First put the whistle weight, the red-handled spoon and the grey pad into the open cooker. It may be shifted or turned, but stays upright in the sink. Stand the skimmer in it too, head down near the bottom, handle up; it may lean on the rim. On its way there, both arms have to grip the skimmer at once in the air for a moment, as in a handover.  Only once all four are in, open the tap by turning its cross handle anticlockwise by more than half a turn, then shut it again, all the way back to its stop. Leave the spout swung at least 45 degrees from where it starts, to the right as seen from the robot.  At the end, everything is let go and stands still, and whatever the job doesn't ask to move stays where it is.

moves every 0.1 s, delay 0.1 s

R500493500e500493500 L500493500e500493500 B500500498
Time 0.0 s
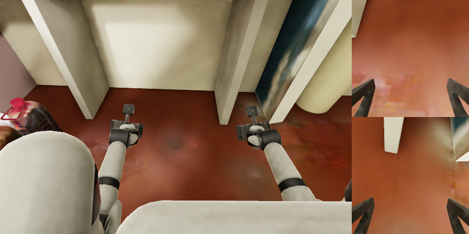C546 R583656385514565575597476502089e572602268 L441655386485564575598521501089e453602268

R501488498e500486499 L503485501e500486501
R501483498e501481499 L503479501e500480501
R501480498e501479499 L501477501e500478501
R500480498e500478499 L501478501e500478501
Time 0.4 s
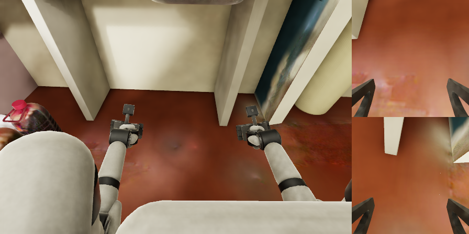C546 R585654381515565574597476501089e573600263 L443653382486565575598521500089e454601264

R500480498e500478499 L501478501e500478501
R500480498e500478499 L501477501e500478500
R501480498e500478499 L501478500e500478500
R501480498e500478499 L501477501e500478500
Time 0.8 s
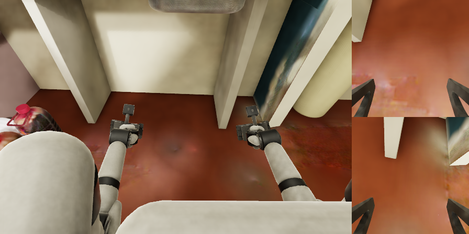C546 R587656382514565575597476502089e576602264 L445655382485565575598521501089e457603264

R501480498e500479499 L501477501e500478501
R501480498e501479499 L501477501e500478500
R501480498e501478499 L501478501e500478500
R500480498e500478499 L501478501e500478500
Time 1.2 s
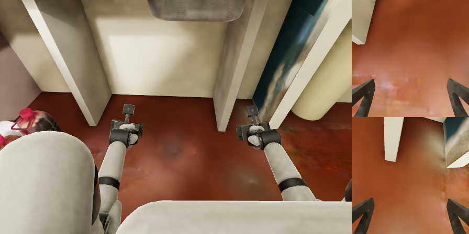C546 R585657382515565574597476501089e572604265 L443657384486565575598521500089e453604267

R500480498e500478499 L501477500e500478500
R500480498e500478499 L501478500e500478500
R501480498e500479499 L501478501e500478501
R501481498e500479499 L501478501e500478501
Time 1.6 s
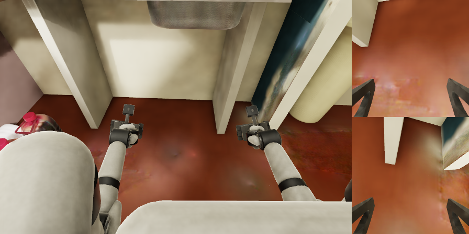C546 R588657385514565575597476502089e577604268 L446657386485565575598521501089e458604268

R501480498e501478499 L501477501e500478500
R501480498e501478499 L501477500e500478500
R500480498e500478499 L501477500e500478500
R500480498e500479499 L501478501e500478501
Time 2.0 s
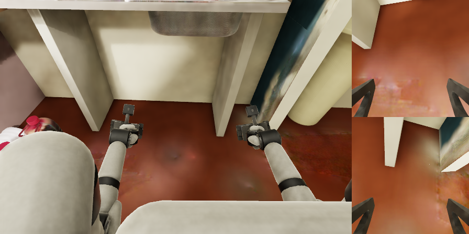C546 R584653382513565575597476503089e575600265 L442652381484565575598521502089e456600264

R500481498e500479499 L501478501e500478501
R501480498e500479499 L501478501e500478500
R501480498e501478499 L501478500e500478500
R501480498e501478499 L501477500e500478500
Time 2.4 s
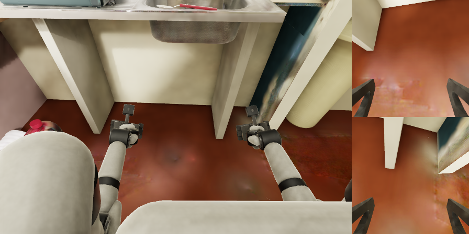C547 R590660379516565574597476500089e576606263 L448659383487565575598521499089e457607266

R500480498e500478499 L501477501e500478500
R500480498e500479499 L501478501e500478501
R500480498e500478499 L501478501e500478500
R500480498e500478499 L501478500e500478500
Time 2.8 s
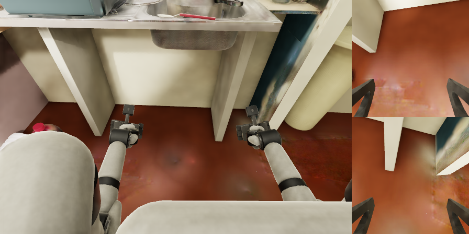C546 R590657382515565574597476501089e578604264 L447656383486565575598521500089e459604265

R501480498e500478499 L501478500e500478500
R501480498e501478499 L501477501e500478500
R500480498e500479499 L501477501e500478501
R500480498e500479499 L501477501e500478500
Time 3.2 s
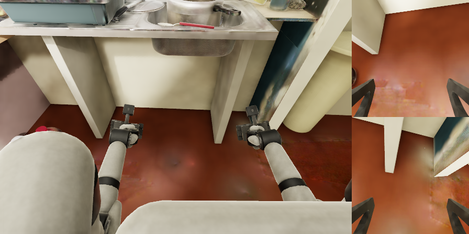C546 R587655383515565574597476501089e575602266 L445655385486565575598521500089e456602267

R500480498e500478499 L501478501e500478500
R501480498e501478499 L501478500e500478500
R501480498e501478499 L500477500e500478500
R500480498e500479499 L500478501e500478500
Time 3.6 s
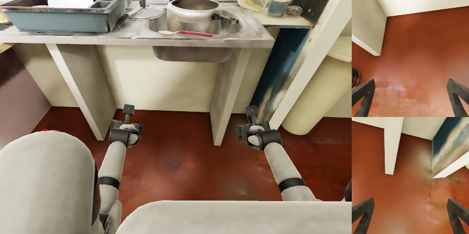C546 R586657382515565574597476502089e574604265 L443656384486565575598521501089e455604266

R500480498e500479499 L500478501e500478501
R500480498e500478499 L501478501e500478500
R501480498e500478499 L501478500e500478500
R501480498e500478499 L500478500e500478500
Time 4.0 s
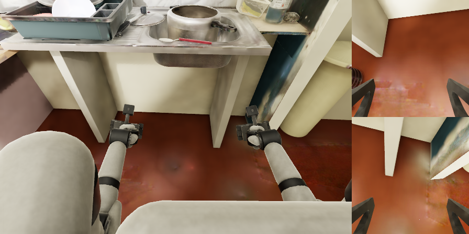C546 R587660382515565574597476501089e575607265 L444660384486565575598521500089e456607266

R500480498e501478499 L500478500e500478500
R501480498e501479499 L501477501e500478500
R501480498e500479499 L501478500e500478500
R500480498e500479499 L500478500e500478500
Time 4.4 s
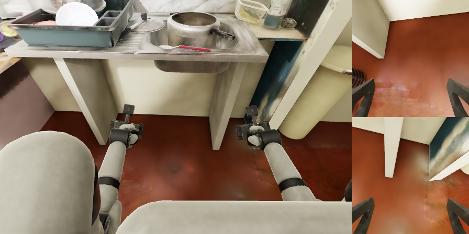C546 R590658383515565574597476501089e578604266 L447657385486565575598521500089e459604267

R500480498e500478499 L500478501e500478500
R501480498e501478499 L500477501e500478501
R501480498e500478499 L500477501e500478500
R500480498e500479499 L501478500e500478500
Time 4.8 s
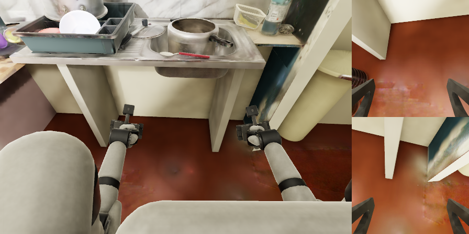C546 R587657384515565574597476502089e576603267 L445656385486565575598521500089e457604268

R500480498e500478499 L501478500e500478500
R501480498e501478499 L500478501e500478500
R501480498e501478499 L500477501e500478501
R501480498e500479499 L501478500e500478500
